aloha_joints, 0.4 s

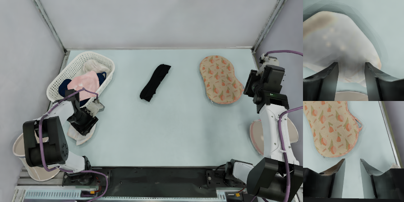R joints -15 67 59 -29 0 0, 332 -391 217, 78 -19 -60, -24 -97 0, 28. L joints 10 85 43 -42 8 53, 217 355 22, 13 -11 -99, -67 -74 0, 43. Camera -174 1 963, 51 3 -86, 2 -100 -2
[0.182, 1.487, 0.744, -0.731, 0.137, 0.924, 0.49, -0.254, 1.171, 1.024, -0.503, 0.000, -0.002, 0.32]

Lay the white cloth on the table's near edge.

[0.028, 1.386, 0.672, -0.745, 0.114, 0.755, 0.50, -0.254, 1.171, 1.024, -0.503, 0.000, -0.003, 0.32]
